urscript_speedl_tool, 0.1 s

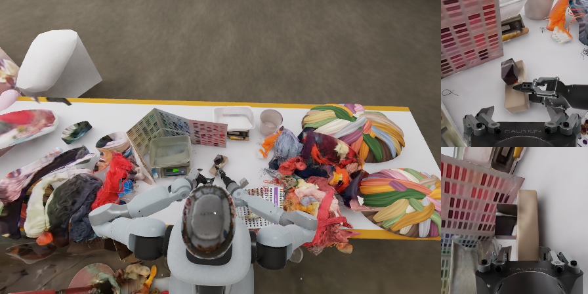R 4 1341 602, -44 45 78, 39 88 -28, 46. L -50 1253 533, 42 71 57, 81 -1 -58, 90. Camera 1378, 2 87 50, 100 -2 0

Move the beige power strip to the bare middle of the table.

speedl(in_tool([0.005, 0.000, -0.024, 0.02, 0.00, -0.03]), a=5) # right
rq_move(132) # right
speedl(in_tool([0.000, 0.000, 0.000, 0.00, 0.00, 0.00]), a=5) # left
rq_move(31) # left
